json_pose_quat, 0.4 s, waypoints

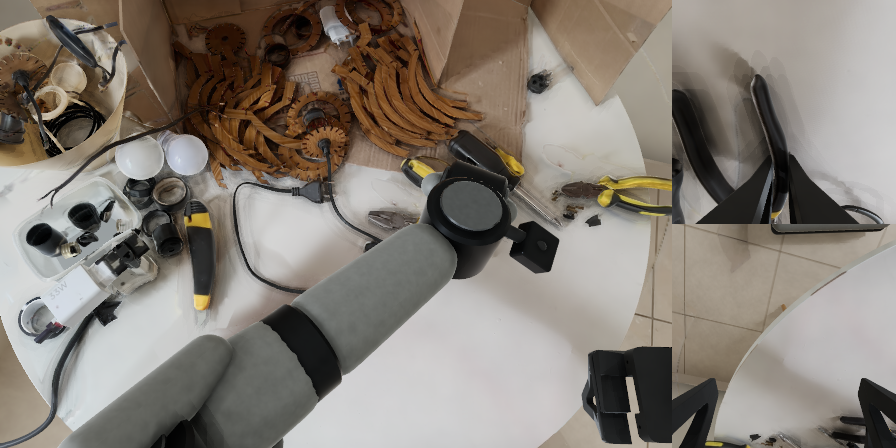R 310 -185 135, 0 0 -100, 2 100 0, 89. L 501 -46 12, -1 0 -100, -91 41 1, 9. Camera 280 79 603, 39 1 -92, 1 -100 -1
{"right": {"position": [0.310, -0.185, 0.135], "rotation": [0.002, 0.012, 1.000, -0.002], "gripper": 0.089}, "left": {"position": [0.501, -0.046, 0.012], "rotation": [0.003, 0.545, -0.839, -0.003], "gripper": 0.009}}

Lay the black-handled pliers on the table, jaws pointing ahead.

{"left": {"position": [0.503, -0.049, 0.048], "rotation": [-0.001, 0.544, -0.839, 0.000], "gripper": 0.000}}
